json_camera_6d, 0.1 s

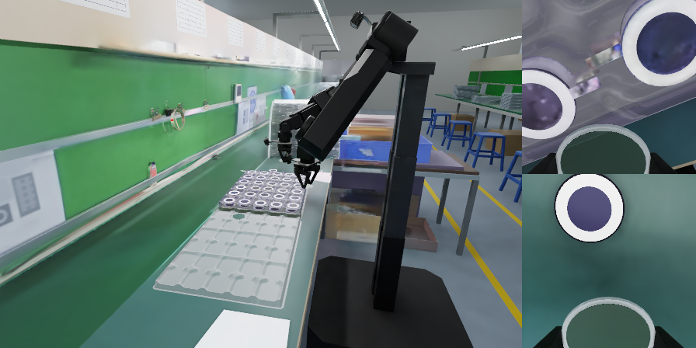R 118 -78 1576, -1 95 32, 2 -32 95, 46. L 182 39 1221, 2 95 30, 62 -25 74, 45. Camera 472, 0 -95 -31
{"right": {"position": [0.118, -0.078, 1.576], "rotation": [-1.000, -0.013, 0.016, 0.019, -0.318, 0.948], "gripper": 0.046}, "left": {"position": [0.182, 0.039, 1.221], "rotation": [-0.784, -0.170, 0.597, 0.620, -0.247, 0.745], "gripper": 0.045}}

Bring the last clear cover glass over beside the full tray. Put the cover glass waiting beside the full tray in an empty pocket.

{"right": {"position": [0.133, -0.068, 1.540], "rotation": [-1.000, -0.007, -0.014, -0.012, -0.305, 0.952], "gripper": 0.041}, "left": {"position": [0.149, 0.038, 1.196], "rotation": [-0.786, -0.191, 0.588, 0.619, -0.228, 0.752], "gripper": 0.042}}
